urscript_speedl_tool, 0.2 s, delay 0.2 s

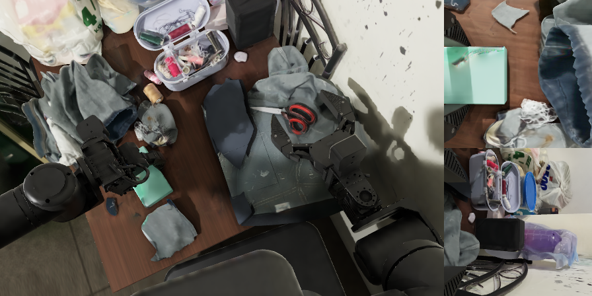R 92 708 284, -43 24 87, 90 0 44, 108. L -261 846 151, 0 100 0, 83 0 56, 75. Camera 854, -8 97 25, 100 8 0

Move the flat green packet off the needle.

speedl(in_tool([0.000, 0.000, 0.000, 0.00, 0.00, 0.00]), a=5) # right
rq_move(0) # right
speedl(in_tool([-0.055, 0.103, -0.079, -0.01, -0.03, 0.32]), a=5) # left
rq_move(105) # left
